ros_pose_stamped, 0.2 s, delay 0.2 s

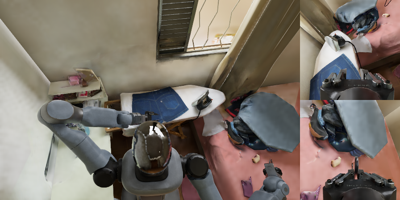R 18 -793 360, 43 -58 -70, -11 -80 59, 7. L 361 -77 481, 32 -72 -61, -87 3 -49, 34. Camera -152 16 1485, 55 -4 -83, -7 -100 0
right_pose: {position: {x: 0.0180, y: -0.7929, z: 0.3603}, orientation: {x: 0.921, y: 0.020, z: 0.225, w: 0.318}}
right_gripper: {position: 0.0073}
left_pose: {position: {x: 0.3612, y: -0.0770, z: 0.4812}, orientation: {x: 0.551, y: -0.709, z: 0.426, w: 0.108}}
left_gripper: {position: 0.0339}

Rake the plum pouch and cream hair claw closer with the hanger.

right_pose: {position: {x: 0.0546, y: -0.7979, z: 0.3238}, orientation: {x: 0.907, y: 0.101, z: 0.179, w: 0.367}}
right_gripper: {position: 0.0000}
left_pose: {position: {x: 0.3612, y: -0.0771, z: 0.4811}, orientation: {x: 0.552, y: -0.709, z: 0.425, w: 0.108}}
left_gripper: {position: 0.0351}
